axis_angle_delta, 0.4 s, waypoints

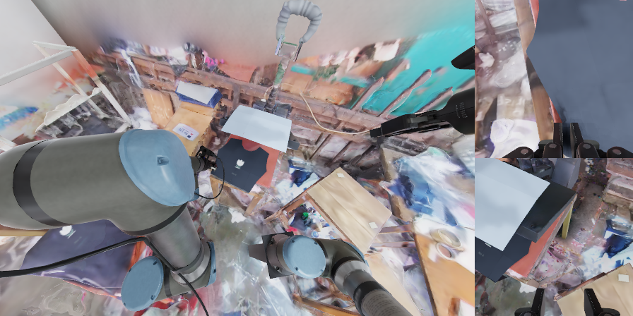R 249 -412 526, 48 -2 -88, -1 -100 2, 39. L 499 54 26, 47 -39 -79, -64 -77 0, 11. Camera 53 5 747, 55 -12 -83, -12 -99 7

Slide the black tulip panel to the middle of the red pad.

right position: 0.0 0.0 0.0; gripper: 4.0
left position: 0.1 0.0 0.6; rotation: 0.41 -0.91 0.01 0.1; gripper: 0.0
